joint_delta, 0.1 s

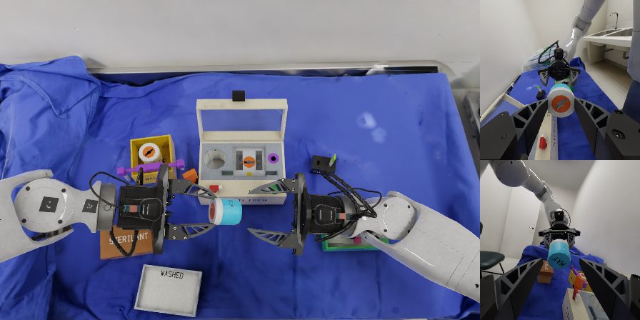R joints -74 -29 32 -106 40 -41 37, 270 -5 190, 3 99 14, 97 -6 25, 62. L joints -45 -21 82 -124 -48 -32 -24, 266 71 208, 4 -93 -36, -96 6 -26, 49. Camera 115 21 825, 37 0 -93, -1 -100 0

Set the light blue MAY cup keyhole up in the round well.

R500507501496506496505501 L500500500500500500500456
